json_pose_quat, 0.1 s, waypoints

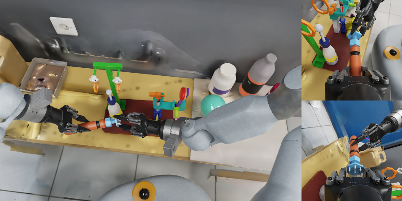R 434 41 190, 48 84 -27, 41 6 91, 42. L 441 147 185, -6 -56 -82, -100 4 5, 32. Camera 84 -4 991, 45 -10 -89, -23 -97 0
{"right": {"position": [0.434, 0.041, 0.190], "rotation": [0.054, 0.330, 0.725, 0.602], "gripper": 0.042}, "left": {"position": [0.441, 0.147, 0.185], "rotation": [0.229, 0.665, -0.685, 0.189], "gripper": 0.032}}

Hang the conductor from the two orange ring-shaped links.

{"right": {"position": [0.434, 0.049, 0.190], "rotation": [0.055, 0.331, 0.725, 0.602], "gripper": 0.000}, "left": {"position": [0.441, 0.147, 0.186], "rotation": [0.226, 0.669, -0.683, 0.188], "gripper": 0.000}}
